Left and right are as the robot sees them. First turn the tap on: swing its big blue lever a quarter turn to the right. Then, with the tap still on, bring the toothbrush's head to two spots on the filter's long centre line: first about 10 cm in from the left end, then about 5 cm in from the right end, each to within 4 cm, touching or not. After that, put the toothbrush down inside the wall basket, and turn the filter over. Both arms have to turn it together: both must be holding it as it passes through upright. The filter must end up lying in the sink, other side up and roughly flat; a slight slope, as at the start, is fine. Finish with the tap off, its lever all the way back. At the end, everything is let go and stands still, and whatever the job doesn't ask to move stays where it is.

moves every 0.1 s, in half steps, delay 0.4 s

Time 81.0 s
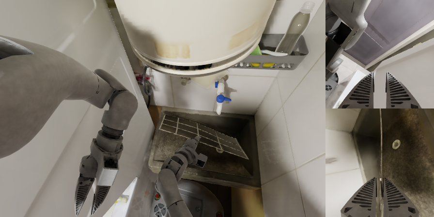C555 R517733346538566564460575447019e496643218 L422634255457556429425434494034e462526270

R484548488485494505506
R486548488483494505500
R486544489481494506500
R487542491479494506500e513478548
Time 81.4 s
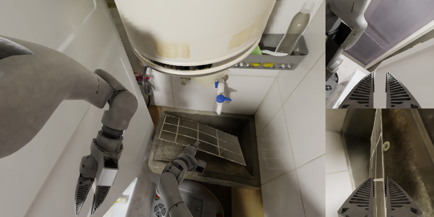C555 R515746340536571560460570441037e497643220 L422634255457556429425434494034e462526270

R489530493479494506500e515482542
R508512498482494501500
R498490488486496502505
R487470483489496503505
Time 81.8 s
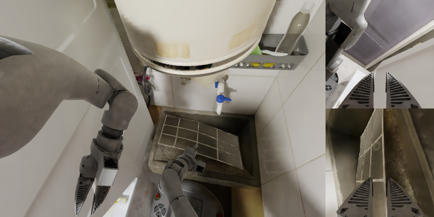C555 R513755337532579552460561431039e497640225 L422634255457556429425434494034e462526270

R488448472494498502500
R484432461
R485444463
R491460471
